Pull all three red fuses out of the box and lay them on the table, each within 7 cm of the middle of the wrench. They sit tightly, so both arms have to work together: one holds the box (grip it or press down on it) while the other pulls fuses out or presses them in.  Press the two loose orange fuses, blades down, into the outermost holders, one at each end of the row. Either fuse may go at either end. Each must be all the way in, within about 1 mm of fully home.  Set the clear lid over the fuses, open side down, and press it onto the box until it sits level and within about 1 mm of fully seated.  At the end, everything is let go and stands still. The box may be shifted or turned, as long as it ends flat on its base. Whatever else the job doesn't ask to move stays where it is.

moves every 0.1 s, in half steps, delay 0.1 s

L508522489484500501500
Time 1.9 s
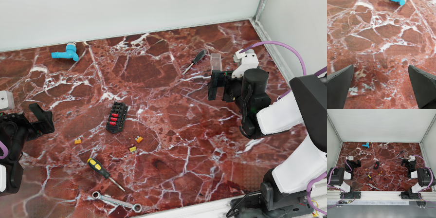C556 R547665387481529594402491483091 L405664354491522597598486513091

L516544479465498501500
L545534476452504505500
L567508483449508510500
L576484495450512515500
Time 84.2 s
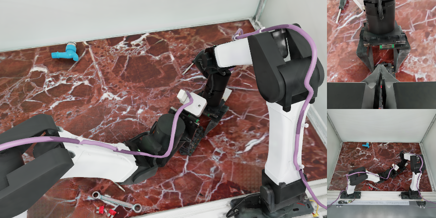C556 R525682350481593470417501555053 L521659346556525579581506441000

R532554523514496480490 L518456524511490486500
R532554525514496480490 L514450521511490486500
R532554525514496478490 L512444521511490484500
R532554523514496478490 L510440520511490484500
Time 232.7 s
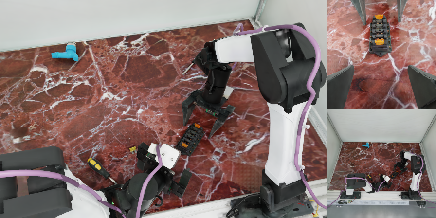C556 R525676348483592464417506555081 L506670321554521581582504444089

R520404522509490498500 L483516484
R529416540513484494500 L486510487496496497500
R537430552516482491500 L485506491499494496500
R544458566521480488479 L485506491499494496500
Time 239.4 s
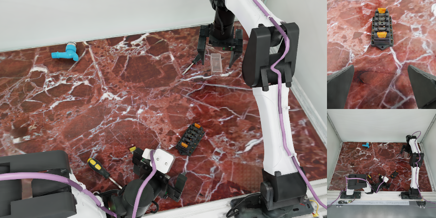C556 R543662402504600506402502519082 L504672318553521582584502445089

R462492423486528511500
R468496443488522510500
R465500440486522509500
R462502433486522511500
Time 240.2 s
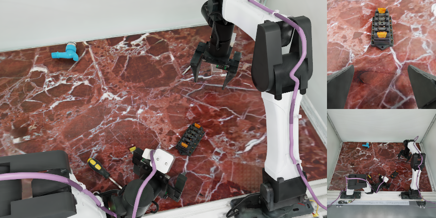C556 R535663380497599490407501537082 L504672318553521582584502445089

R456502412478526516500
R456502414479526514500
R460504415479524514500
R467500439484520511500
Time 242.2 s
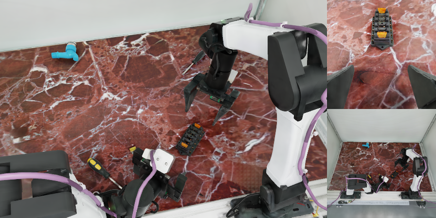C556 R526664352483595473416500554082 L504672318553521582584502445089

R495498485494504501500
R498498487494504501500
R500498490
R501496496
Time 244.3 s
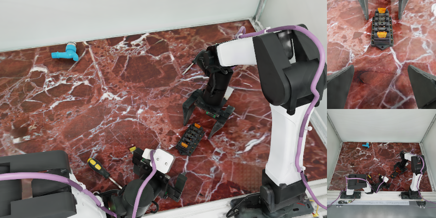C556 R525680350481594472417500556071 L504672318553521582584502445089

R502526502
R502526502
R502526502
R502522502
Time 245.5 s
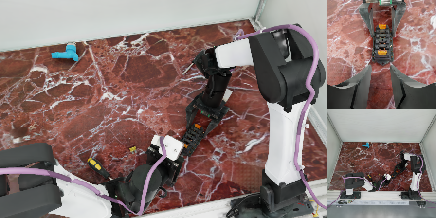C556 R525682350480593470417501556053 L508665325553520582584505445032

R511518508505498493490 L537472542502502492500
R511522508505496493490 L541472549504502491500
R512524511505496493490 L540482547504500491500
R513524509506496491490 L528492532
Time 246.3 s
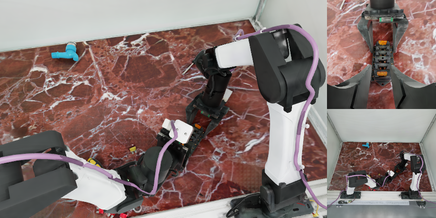C556 R525682350480593470417501556053 L514665333553520583584505446032

R525546519511494484490 L514486513504500491500
R527552520514494482490 L514480513504500491500
R530556522514494480490 L514480513504500491500
R532560525514494478490 L514482513504500491500
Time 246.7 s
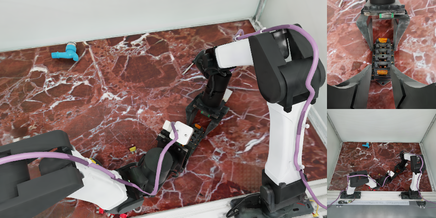C556 R525682350480593470417501556053 L514667333553520583584505446032

R532560525514494478490 L514482513504500491500
R532560525514494478490 L514478511504500491500
R532558525514494478490 L514476513504500491500
R532558525514494478490 L514474513504500491500
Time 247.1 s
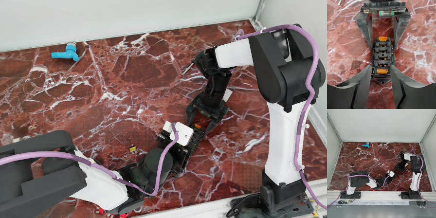C556 R525682350480593470417501556053 L514668333552520583584505446032

R532558525514494478490 L514474513504500491500
R532558525514494478490 L512476511504500491500
R532560525514494478490 L507484505501500494500
R532560525514494478490 L504494501
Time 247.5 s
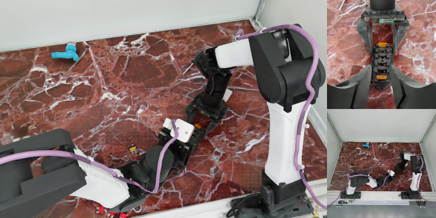C556 R525682350480593470417501556053 L515665335553517583584503446032

R532558525514494478490
R532560525514494478490
R532558525514494478490
R532558525514494478490
R532558525514494478490 L500500500500500500469
R532560525514494478490 L500500500500500500469
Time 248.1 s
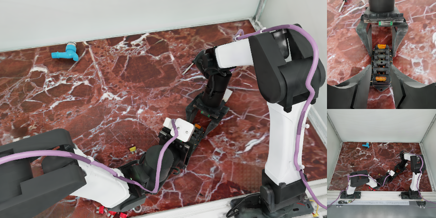C556 R525682350480593470417501556053 L516665335553517583584503446021

R532560525514494478490 L500500500500500500479
R532560525514494478490
R532560525514494478490
R532558525514494478490
R532558525514494478490 L500508500
R532560525514494478490 L500516500498500500500
R532560525514494478490 L500524500
R532560525514494478490 L500530500496500501500
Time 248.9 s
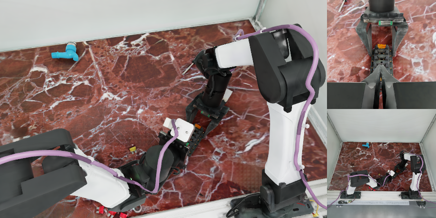C556 R525682350480593470417501556053 L516665335553517583584503446000

R532558525514494478490 L498532500
R532558525514494478490 L498530500496500501500
R532558525514494478490 L493540496493500507500
R532558525514494478490 L485550491489500512500
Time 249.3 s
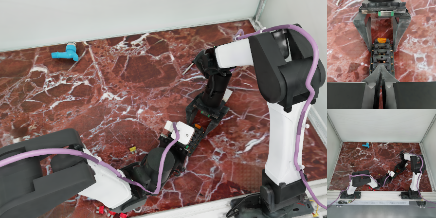C556 R525682350480593470417501556053 L515670335553520582584504445000

R532558525514494478490 L480560488489500516500
R532560525514494478490 L472572484486500522500
R532560525514494478490 L473572482486500522500
R532560525514494478490 L467584479482502527500
R532558525514494478490 L462596476481502533500
R532560525514494478490 L458604473479502535500
R532558525514494478490 L456604473479502535500
R532560525514494478490 L452610472478502539500
R532560525514494478490 L451616470476502540500
R532558525514494478490 L447620467475502542500
R532560525514494478490 L445624467475502544500
R532558525514494478490 L443628466473502546500
R532558525514494478490 L443628466473502546500
R532560525514494478490 L443628466475502546500
R532560525514494478490 L443628466475502546500
R532558525514494478490 L443628466475502544500
R532558525514494478490 L443628466475502546500
R532558525514494478490 L444628464475502546500
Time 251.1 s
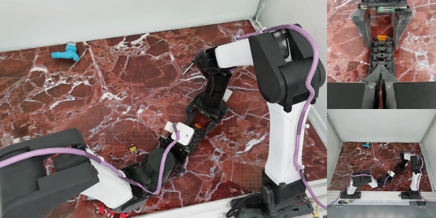C556 R525682350480593470417501556053 L515671335553520582584503445000

R532560525514494478490 L442628464473502546500
R532558525514494478490 L442628464473502546500
R532560525514494478490 L442628464473502546500
R532560525514494478490 L442628464473502546500
R532558525514494478490 L442628464473502546500
R532558525514494478490 L442628464473502546500
R532558525514494478490 L442628464475502546500
R532560525514494478490 L500500500500500500500
R532558525514494478490
R532560525514494478490 L498506500
R532560525514494478490 L498508498
R532558525514494478490 L498508498
R518534514509496487490 L496508497
R506508503503498496490 L496508497
R496490497498500502490 L496508497
R496492497 L485486483
R496494499 L472462468495500503500
R498494500500500500514 L456464444498500500540
R498494500500500500514 L445468426500500492540
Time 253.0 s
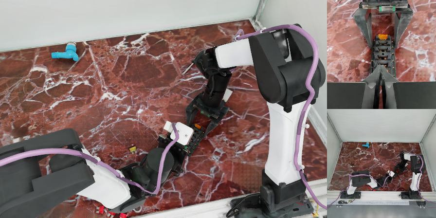C556 R525682350480593470417501556053 L512668333553522582583504445006

R498494500500500500513 L458486433502500490540
R502470490494500499518 L461518441501498494540
R506444481490498498516 L464522454502496492540
R510416482491498496512 L468522463501494494535
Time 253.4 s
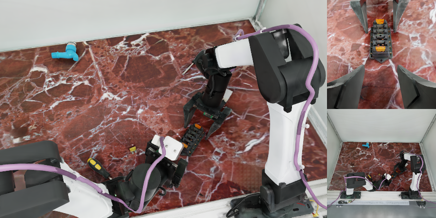C556 R525682348481593468417503556080 L507670322556523580582503442078

R510390492494498499500 L473528470500496498512
R508388500 L479522482500496500506
R513388517506492499500 L482512490
R519396526509488496500 L485504493
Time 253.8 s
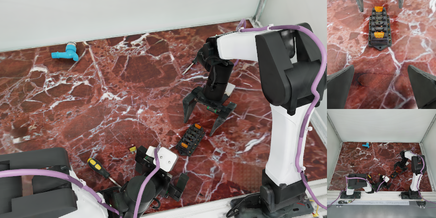C556 R525670349482592466417505556081 L505674319556524580581504442089

R523412529509486496500 L489500494
R532438545514482493479 L489502494
R542466557516478489479 L489502494
R544484576521474488484 L489502496
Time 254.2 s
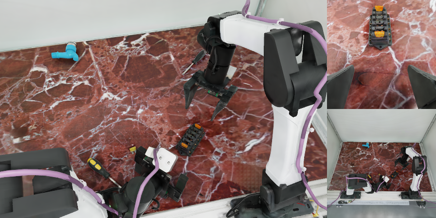C556 R527660356485595472414502552061 L505674319556523580582504442089

R540496567516478489500 L489502496
R539502569516476489500 L492502498
R541500573519476487500 L496500499
R541498590523474488500
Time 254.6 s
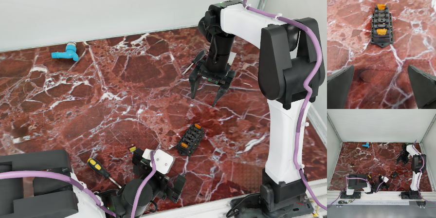C556 R530662367491597479410501544060 L503674318554523581583503444089

R536496568518478489500
R537496569518478489500
R541496573520476490500
R541496592524474491500
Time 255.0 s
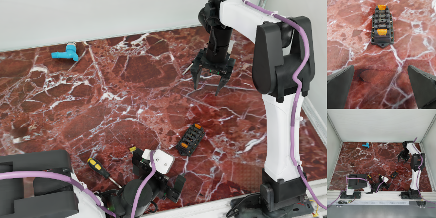C556 R533663378496599487407501536060 L503674318554523581583503444089

R537498570518480491500
R539498573520480492500
R538498577522478490500
R538496597528474491500
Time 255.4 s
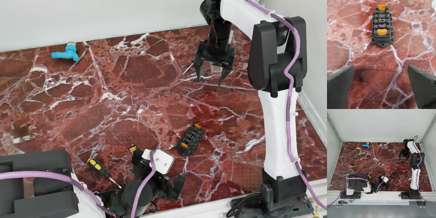C556 R536664388499600495404501528060 L503674318554523581583503444089

R542498606530472492500
R544500609530472492500
R544500607530472492500
R542498608532474492500
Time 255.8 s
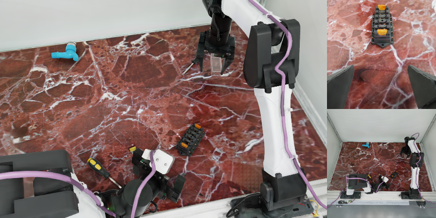C556 R540666402501600506402500518060 L503674318554523581583503444089

R539496601532476494500
R535494592530480494500
R531490581527482495500
R527488569524486494500
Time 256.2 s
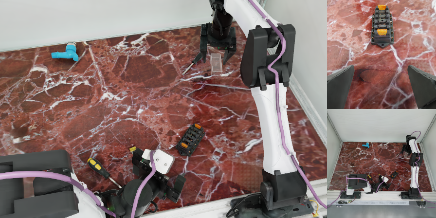C556 R544667412501599515401499511060 L503674318554523581583503444089

R524494554519490496500
R522500545517494497500
R519504536515496497500
R517506536515498497500
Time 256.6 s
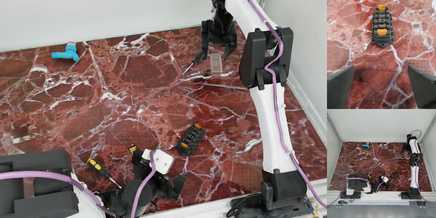C556 R545668418500598521400498507060 L503674318554523581583503444089

R517510530511498496500
R518508522509498496500
R519508516507498497500
R518510510503498496500
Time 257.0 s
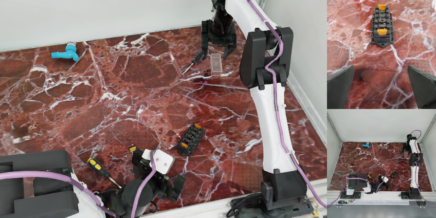C556 R545670419500598522400498507060 L503674318554523581583503444089

R518500512505498497500
R517492516507498497500
R515492517509498498500
R515492517509498498500
R515492517507498497500
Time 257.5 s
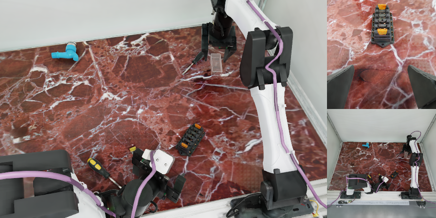C556 R545672418500598521400499507060 L503674318554523581583503444089

R515490515507498497500
R513488515507498497500
R509488514507498497500
R504490513507498497500
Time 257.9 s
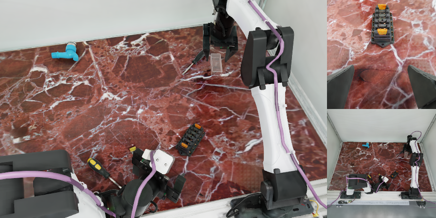C556 R547672419501598521400499507060 L503674318554523581583503444089

R500490510506500499500
R499494506
R498494502
R498496500
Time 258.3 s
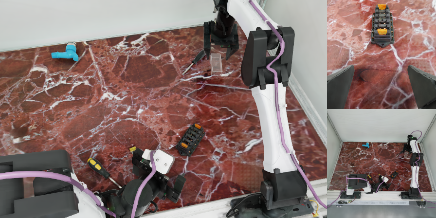C556 R548672421501597524400500506060 L503674318554523581583503444089

R499496496
R499496496
R499496496
R499496496
R499496496
R499496496
R498494498
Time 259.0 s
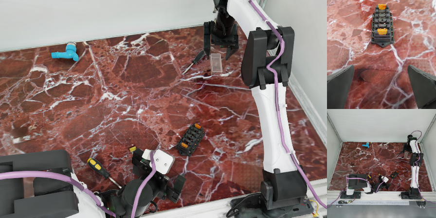C556 R548672420501597523400500506060 L503674318554523581583503444089

R498492500
R498490502
R498490502
R498490502
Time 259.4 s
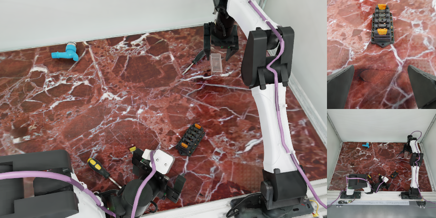C556 R548672420501597523400500506060 L503674318554523581583503444089

R498492502
R498496502
hold
hold
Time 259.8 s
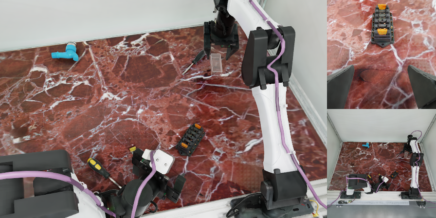C556 R548671420501597524400500506060 L503674318554523581583503444089

R498512508502498500500
R497522514504498501500
R497526516506496501500
R498536512
R499536504
R499528506502498500500
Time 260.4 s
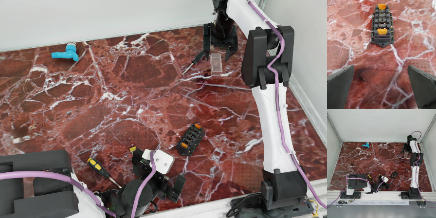C556 R548676421501597524400500506060 L503674318554523581583503444089

R499520506
R498512508
R500516500500498500500
R501516494496498499500
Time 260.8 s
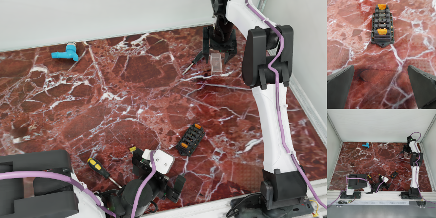C556 R547678421501597525400500506060 L503674318554523581583503444089

R501514494
R501514494496498499495
R501514494496498499495
R501514494
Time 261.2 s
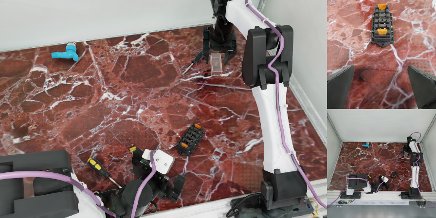C556 R547678421501597525400500506058 L503674318554523581583503444089

R501514494
R501514494
R501514494
R501514494498498500460
R501512496498498500460
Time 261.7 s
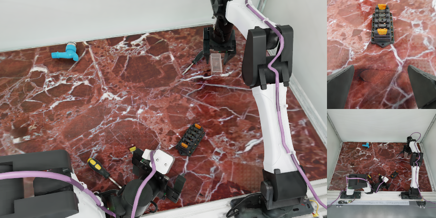C556 R548679421501597524400500506045 L503674318554523581583503444089

R500508500498498500460
R500504500500498500465
R498504500500498500465
R500504500500498500465
